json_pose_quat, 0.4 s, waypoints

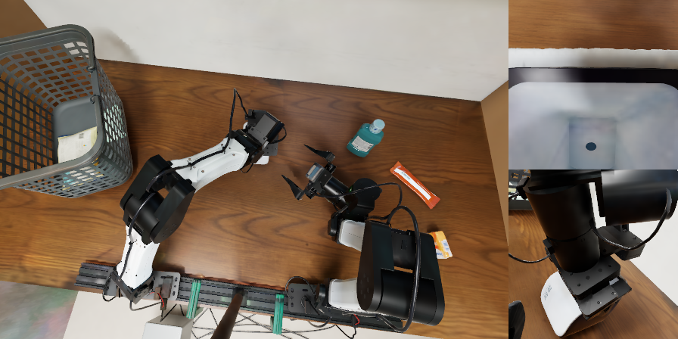R 336 -142 167, 60 80 -5, 74 -53 42, 96. L 453 -27 54, 58 -1 -82, 0 -100 1, 88. Camera 66 -46 800, 36 2 -93, 8 -100 1
{"right": {"position": [0.336, -0.142, 0.167], "rotation": [0.171, -0.561, -0.456, -0.669], "gripper": 0.096}, "left": {"position": [0.453, -0.027, 0.054], "rotation": [0.003, 0.953, 0.002, 0.302], "gripper": 0.088}}

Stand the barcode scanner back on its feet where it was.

{"right": {"gripper": 0.097}, "left": {"position": [0.456, -0.025, 0.053], "rotation": [-0.006, 0.946, 0.003, 0.323], "gripper": 0.069}}
